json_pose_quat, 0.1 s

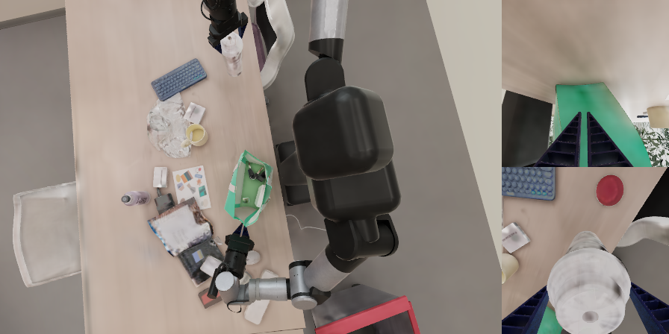R 229 -516 298, 1 1 -100, -88 -47 -1, 92. L 313 195 76, -27 -61 -74, 91 -41 1, 10. Camera 253 41 1094, -2 -10 -100, -98 18 0
{"right": {"position": [0.229, -0.516, 0.298], "rotation": [0.004, -0.857, 0.516, -0.001], "gripper": 0.092}, "left": {"position": [0.313, 0.195, 0.076], "rotation": [0.198, 0.784, 0.506, -0.301], "gripper": 0.010}}

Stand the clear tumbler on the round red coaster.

{"right": {"position": [0.222, -0.568, 0.276], "rotation": [0.000, -0.839, 0.544, -0.003], "gripper": 0.051}, "left": {"position": [0.313, 0.194, 0.074], "rotation": [0.196, 0.783, 0.507, -0.302], "gripper": 0.009}}
